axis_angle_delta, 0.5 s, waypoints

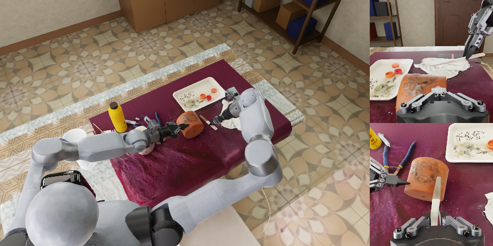R 498 -501 147, 31 41 -86, 49 -84 -23, 15. L 535 -390 115, 36 -87 -33, -92 -38 0, 0. Camera -239 -227 1218, 58 -11 -81, -19 -98 0

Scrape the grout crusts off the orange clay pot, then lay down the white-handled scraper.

right position: -1.8 -0.6 0.3; rotation: 0.18 0.57 0.80 8.8; gripper: 0.0
left position: -0.1 -0.3 -0.5; rotation: 0.21 -0.70 -0.68 0.1
